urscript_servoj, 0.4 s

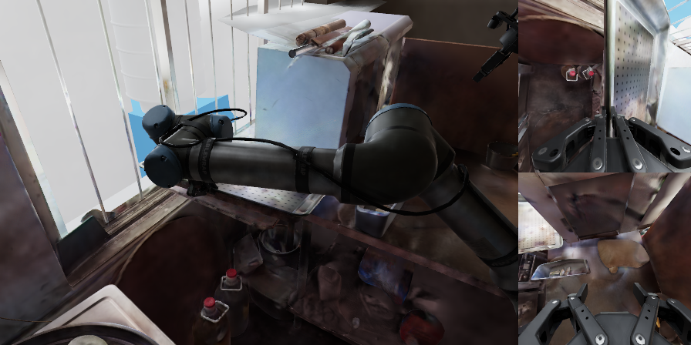R joints -73 -55 -112 -78 83 16, 379 -376 366, 45 -1 -89, -2 -100 0, 88. L joints -67 -140 -45 -93 62 11, 821 380 117, 8 -49 -87, 23 -84 50, 12. Camera 165 899 684, 57 -63 -53, -74 -67 0
servoj([-1.2807, -0.9662, -1.9594, -1.3565, 1.4553, 0.2785]) # right
rq_move(0) # right
servoj([-1.1725, -2.4518, -0.7918, -1.6254, 1.0848, 0.1914]) # left
rq_move(219) # left

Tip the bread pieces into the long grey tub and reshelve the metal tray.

servoj([-1.1553, -2.4611, -0.8515, -1.5791, 1.0243, 0.2206]) # left
rq_move(255) # left
